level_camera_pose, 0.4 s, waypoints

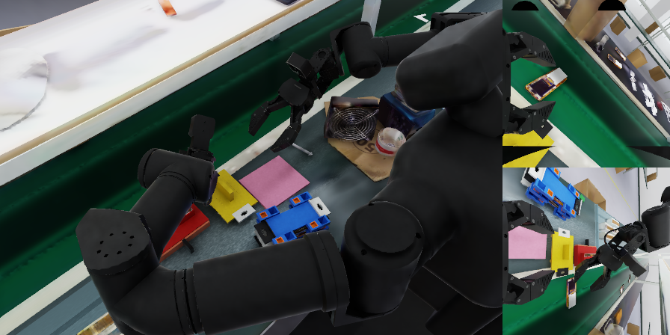R 30 728 696, -61 55 -57, -68 1 73, 75. L -183 777 669, -39 66 64, 90 44 9, 72. Camera 862, 0 77 64, 100 0 0
R507682424439555443432501573075 L454694417461566564590544509072

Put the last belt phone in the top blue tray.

R516679430439555443432500573075 L446702422454570555580506559072
